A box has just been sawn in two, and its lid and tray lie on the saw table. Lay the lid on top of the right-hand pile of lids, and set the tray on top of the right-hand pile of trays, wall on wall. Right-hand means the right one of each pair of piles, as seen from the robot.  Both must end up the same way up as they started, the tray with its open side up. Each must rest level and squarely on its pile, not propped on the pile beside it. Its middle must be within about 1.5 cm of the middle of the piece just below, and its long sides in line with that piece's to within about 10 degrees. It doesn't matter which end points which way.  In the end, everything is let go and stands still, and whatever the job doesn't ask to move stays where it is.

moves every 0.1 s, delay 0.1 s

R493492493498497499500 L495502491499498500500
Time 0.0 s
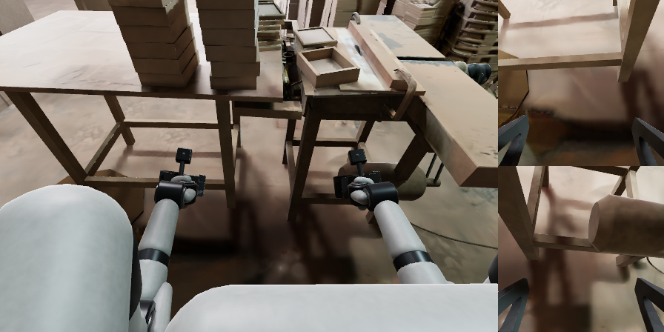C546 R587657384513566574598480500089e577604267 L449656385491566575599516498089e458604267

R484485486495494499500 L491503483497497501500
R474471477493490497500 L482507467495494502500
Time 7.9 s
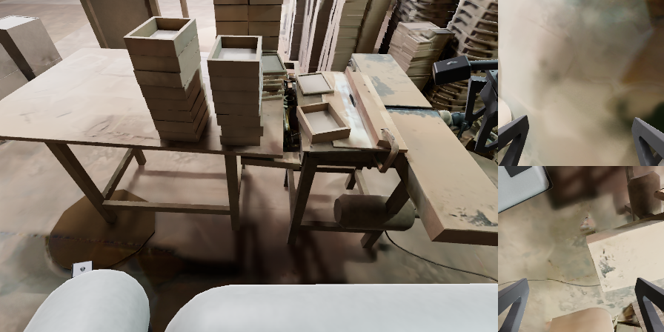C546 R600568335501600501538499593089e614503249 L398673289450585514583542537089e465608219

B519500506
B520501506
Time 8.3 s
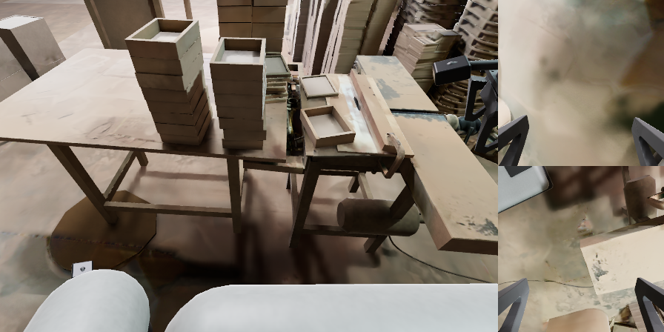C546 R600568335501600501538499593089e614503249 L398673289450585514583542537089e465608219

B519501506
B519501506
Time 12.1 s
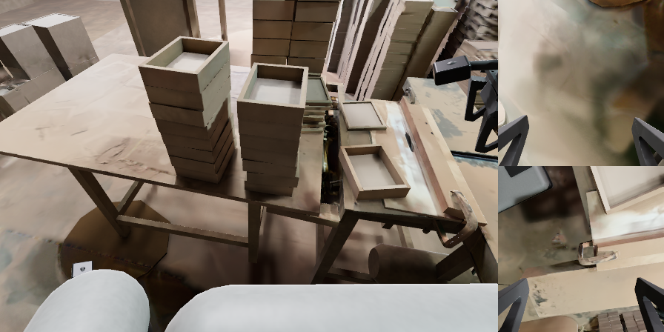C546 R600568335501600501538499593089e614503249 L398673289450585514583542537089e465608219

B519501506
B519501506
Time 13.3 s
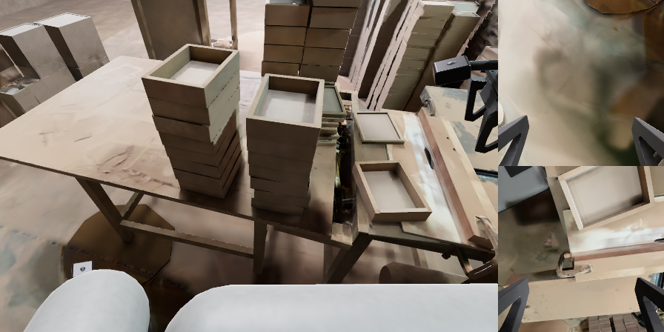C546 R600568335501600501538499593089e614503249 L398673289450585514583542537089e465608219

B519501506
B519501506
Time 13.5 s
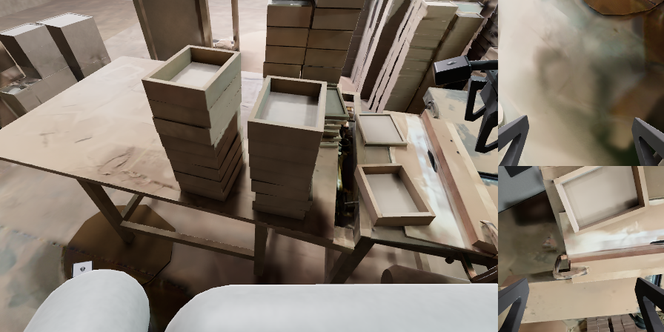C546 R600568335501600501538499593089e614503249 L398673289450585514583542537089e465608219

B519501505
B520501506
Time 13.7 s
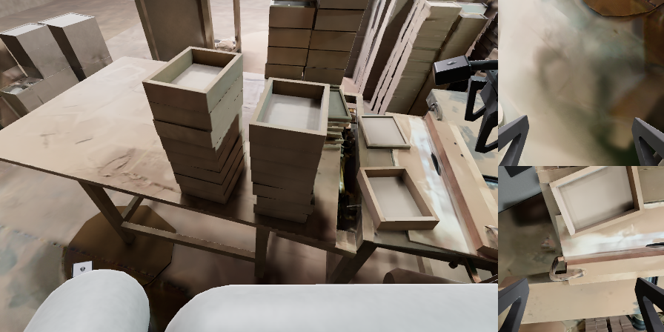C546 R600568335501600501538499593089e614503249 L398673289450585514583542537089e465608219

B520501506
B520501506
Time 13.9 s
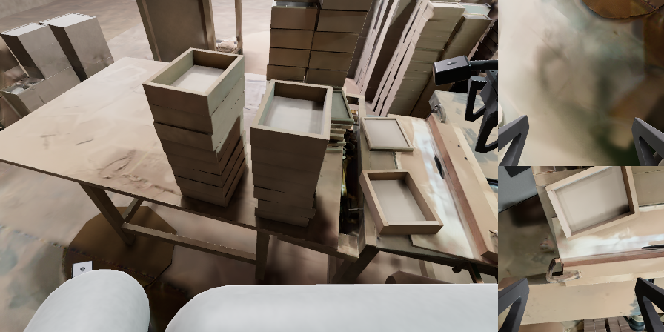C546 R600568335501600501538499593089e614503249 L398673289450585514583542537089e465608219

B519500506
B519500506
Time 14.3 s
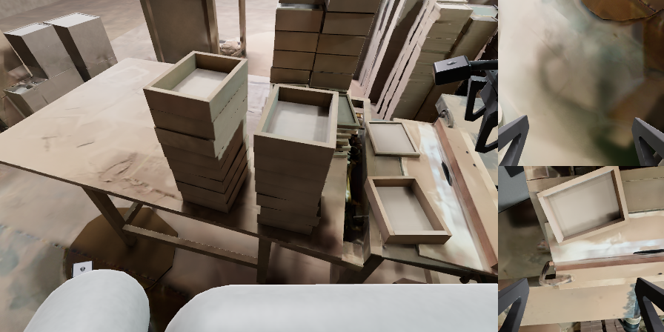C546 R600568335501600501538499593089e614503249 L398673289450585514583542537089e465608219

B519501506
B519501506
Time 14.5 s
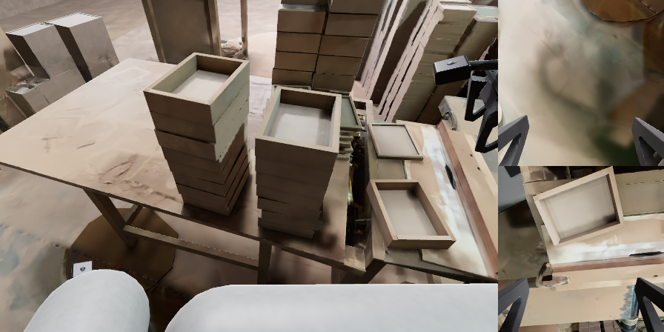C546 R600568335501600501538499593089e614503249 L398673289450585514583542537089e465608219

B519501506
B520500506
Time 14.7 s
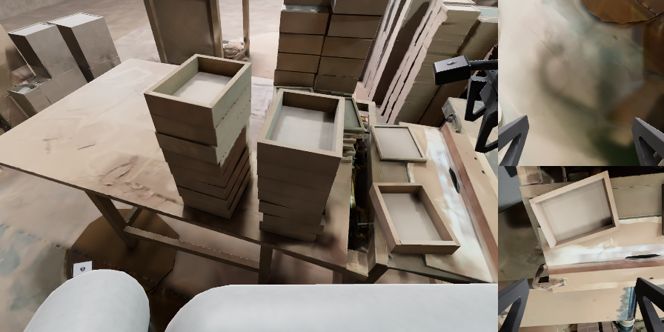C546 R600568335501600501538499593089e614503249 L398673289450585514583542537089e465608219

B520500506
B520500506
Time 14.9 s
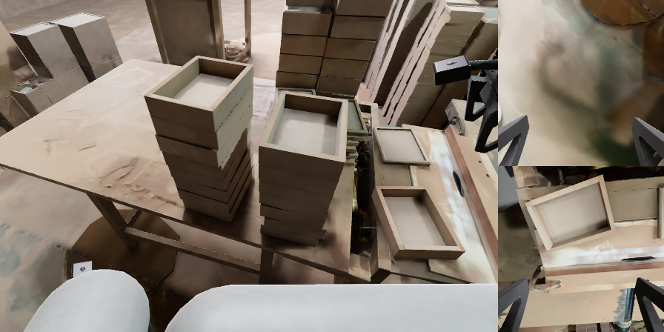C546 R600568335501600501538499593089e614503249 L398673289450585514583542537089e465608219

B519501506
B519501506
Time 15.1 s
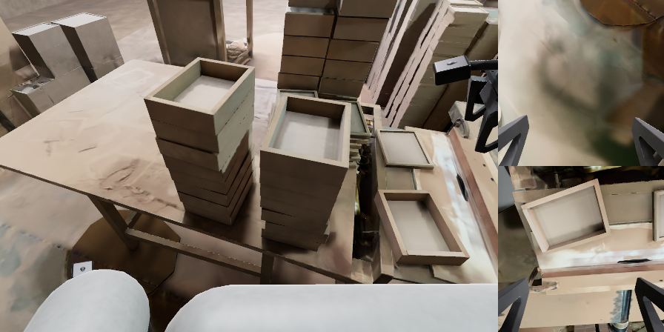C546 R600568335501600501538499593089e614503249 L398673289450585514583542537089e465608219

B519501506
B519500506
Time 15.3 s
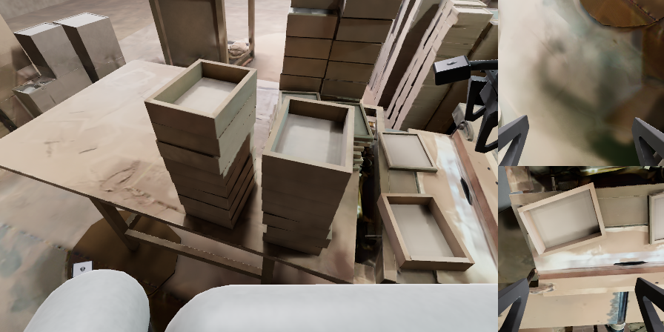C546 R600568335501600501538499593089e614503249 L398673289450585514583542537089e465608219

B519500506
B519500506
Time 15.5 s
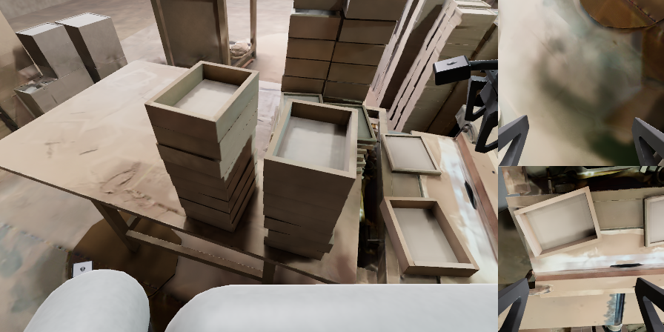C546 R600568335501600501538499593089e614503249 L398673289450585514583542537089e465608219

B519501506
B520501506
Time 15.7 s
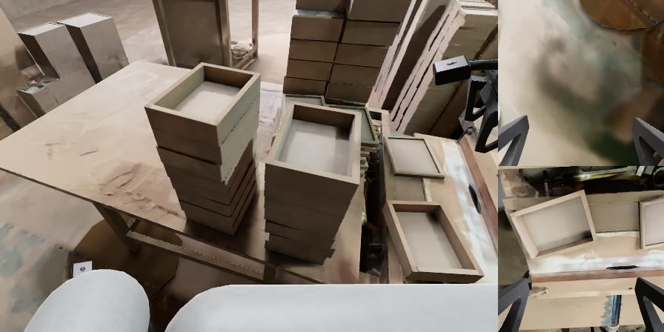C546 R600568335501600501538499593089e614503249 L398673289450585514583542537089e465608219

B520501506
B520501506
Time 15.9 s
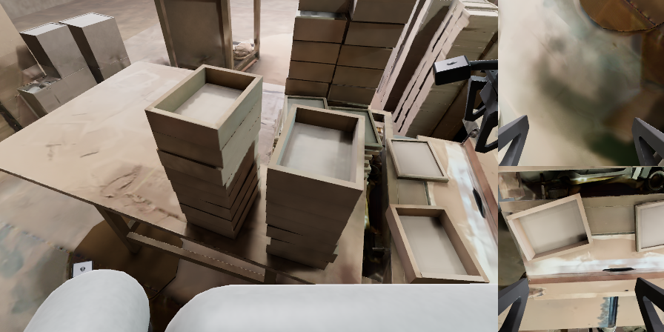C546 R600568335501600501538499593089e614503249 L398673289450585514583542537089e465608219

B514500504
B509500502
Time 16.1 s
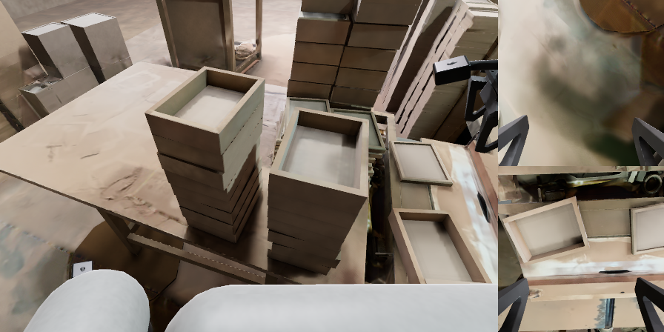C546 R600568335501600501538499593089e614503248 L398673289450585514583542537089e465608219

hold
hold
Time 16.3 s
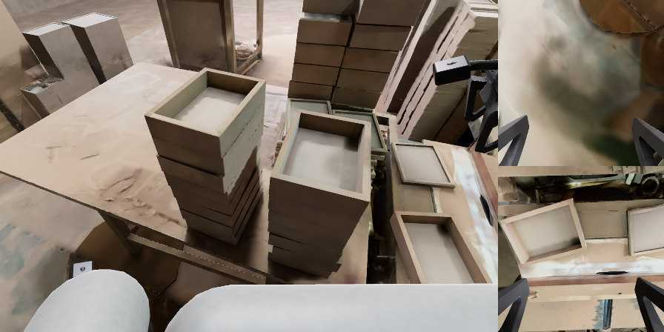C546 R600568335501600501538499593089e614503249 L398673289450585514583542537089e465608219

hold
hold
R500511499500498500460
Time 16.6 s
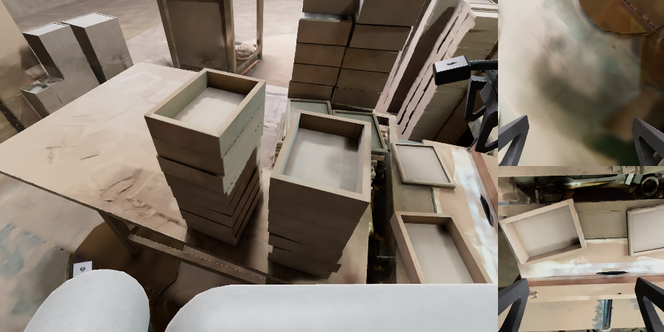C546 R600568335501600501538499593089e614503249 L398673289450585514583542537089e465608219

R502522498499496500460
R504542495498493499460
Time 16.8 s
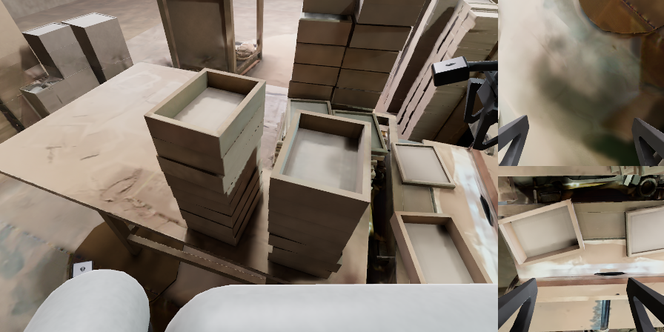C546 R600572335501600501535499594054e615504249 L398673289450585514583542537089e465608219

R506554494497491498480
R507560492497490498500
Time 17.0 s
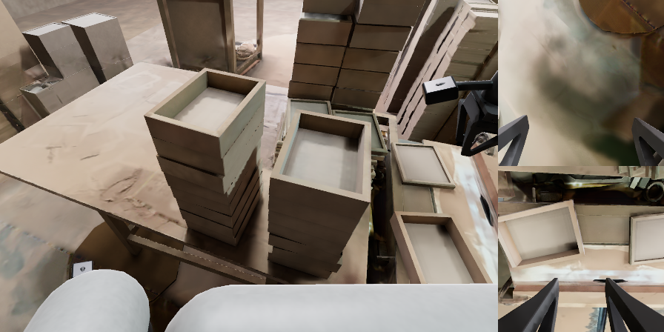C546 R600582334502600499528500596033e615506251 L398673289450585514583542537089e465608219

R506561494497490498500
R507554495498491498500
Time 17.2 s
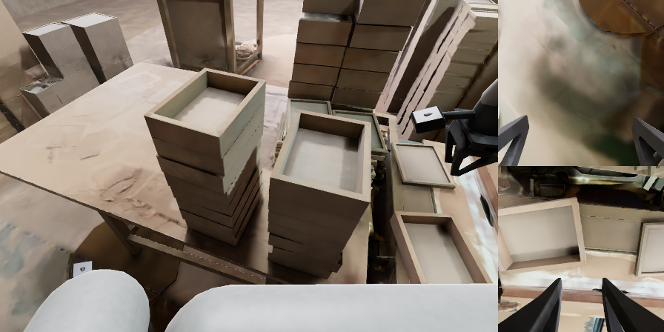C546 R602594332503600498522502598033e616509253 L398673289450585514583542537089e465608219

R504549496498492498500
R502535498499493499500
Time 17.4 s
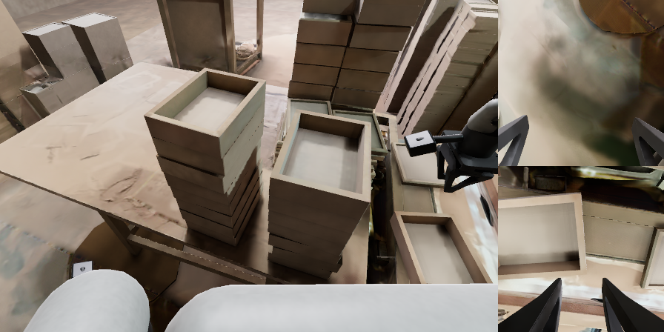C546 R603603332505600496516503599033e617512255 L398673289450585514583542537089e465608219

R501526499499495499500
R501512500
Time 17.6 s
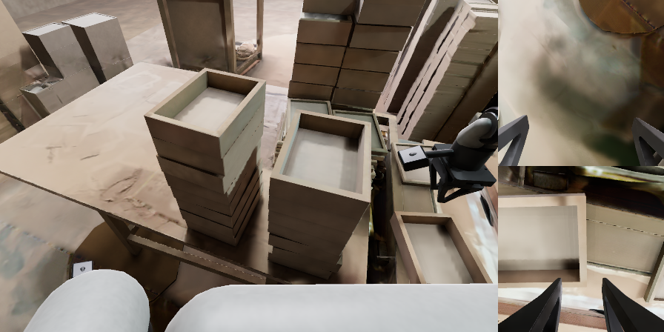C546 R604609331506600496513504599033e617514257 L398673289450585514583542537089e465608219

R500504501
hold
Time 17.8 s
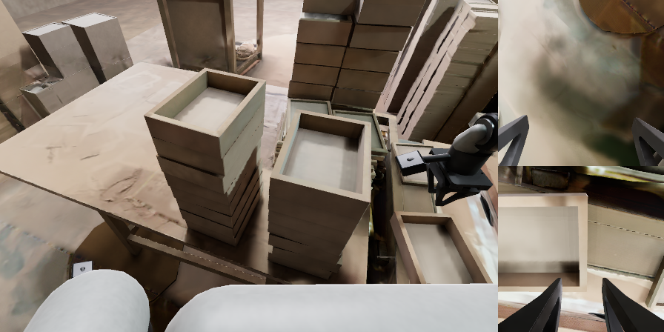C546 R604610331506600495512504599033e617515257 L398673289450585514583542537089e465608219

hold
R501510500
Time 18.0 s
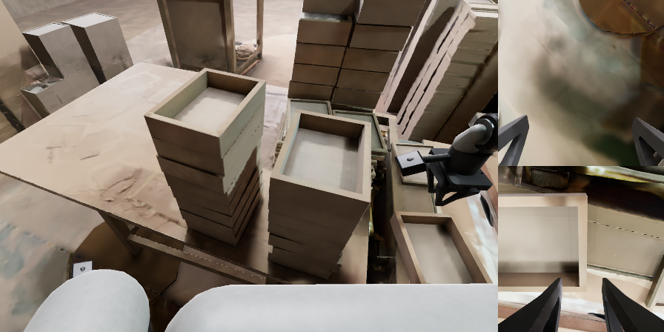C546 R604610331506600496512504599033e617515258 L398673289450585514583542537089e465608219

R502520499
R503531497500499500500
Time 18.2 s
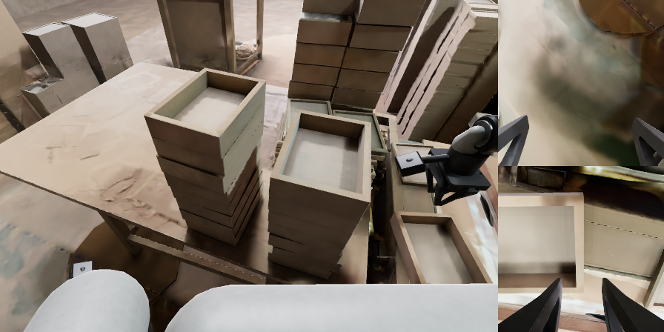C546 R604613332506600497512503599033e618516259 L398673289450585514583542537089e465608219

R503535497
R502532497
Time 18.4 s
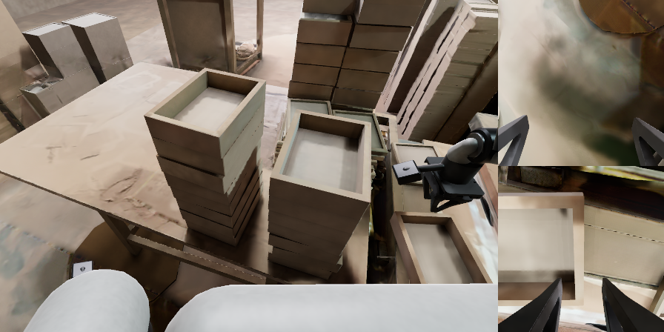C546 R605620332507600497511502599033e618519261 L398673289450585514583542537089e465608219

R500529497
R500521498
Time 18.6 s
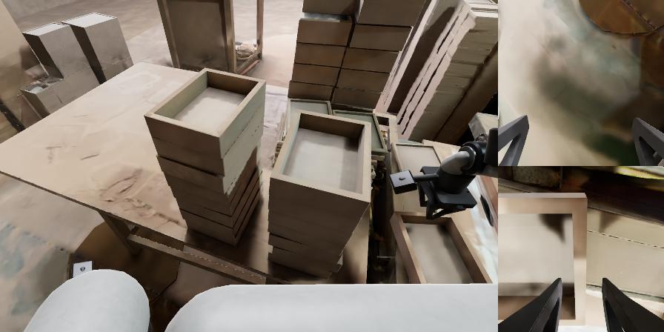C546 R606627331506600497511502599033e618523263 L398673289450585514583542537089e465608219

R500517498
R500508499500500500467
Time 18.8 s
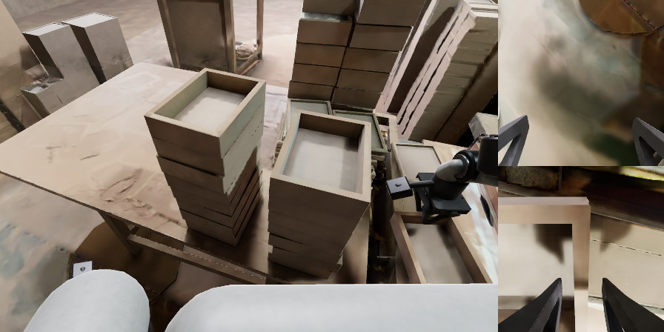C546 R606629331506600497511503599033e618524264 L398673289450585514583542537089e465608219

R499502500500500500467
R499499501500500500481
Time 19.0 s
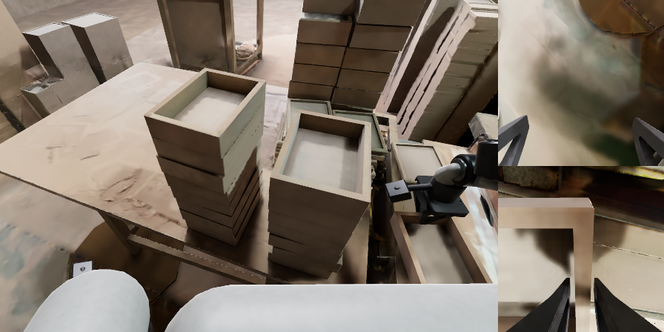C546 R606630331506600497511503599010e618524264 L398673289450585514583542537089e465608219

R500499501500500500491
R500499501500500500491
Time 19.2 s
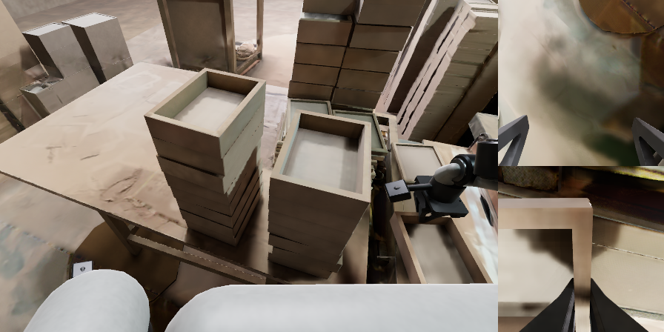C546 R605630330506600496511503599010e618524264 L398673289450585514583542537089e465608219

R500499500500500500491
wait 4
R500487500
R499475500
R495454502500501500491
R497439504501503500491
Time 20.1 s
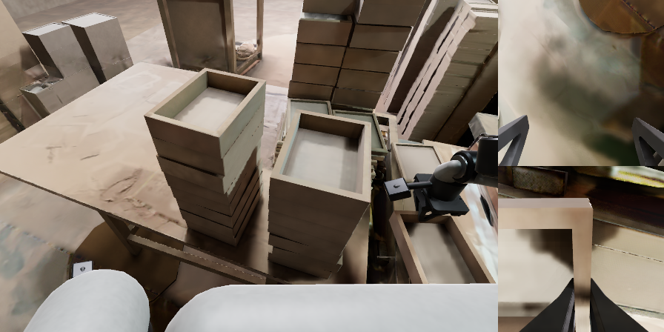C546 R604624330506600496510504599010e618521262 L398673289450585514583542537089e465608219

R494431506502506500491
R490430507502507501491
